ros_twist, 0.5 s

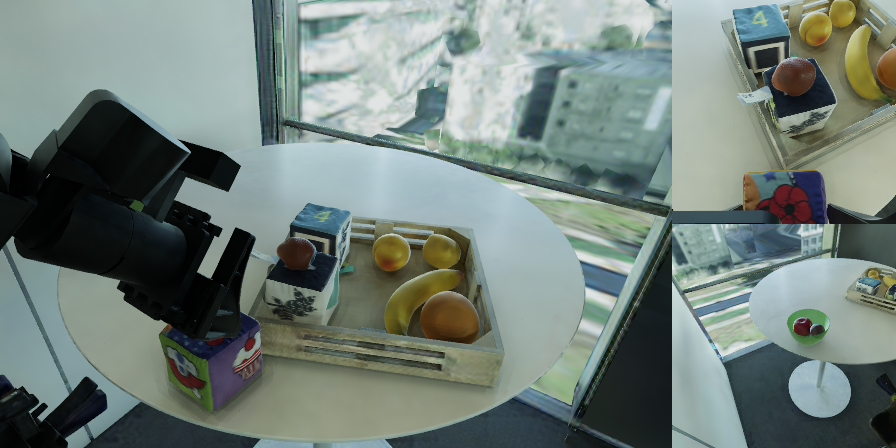R 354 -116 98, 72 -1 -70, 0 -100 1, 74. Camera 156 -405 402, 72 47 -50, 56 -83 3

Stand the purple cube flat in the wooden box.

twist: {linear: {x: 0.000, y: 0.000, z: -0.021}, angular: {x: 0.03, y: 0.05, z: 0.00}}
gripper: {position: 0.074}
